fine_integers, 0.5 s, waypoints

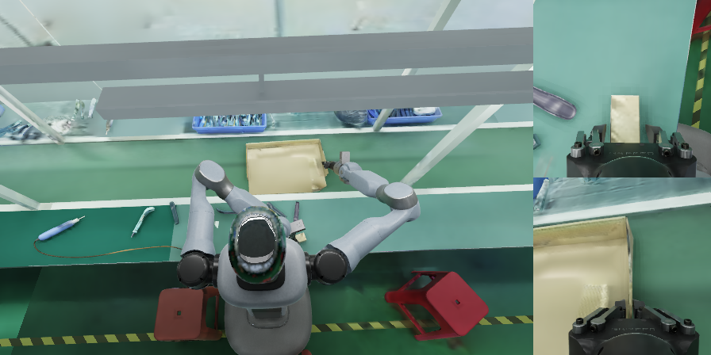R 644 -357 16, 63 23 -74, 10 -97 -22, 10. L 197 -163 22, 8 -32 -94, -97 -25 0, 56. Camera -116 -27 1304, 46 0 -89, -3 -100 -2
64427,-35737,1592,-27257,-231,-9875,992,19662,-16330,2204,22960,-17839,3841,5558

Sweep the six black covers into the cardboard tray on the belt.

64055,-33550,1377,-27229,-374,-9742,0,19668,-16328,2205,22963,-17840,3846,5578
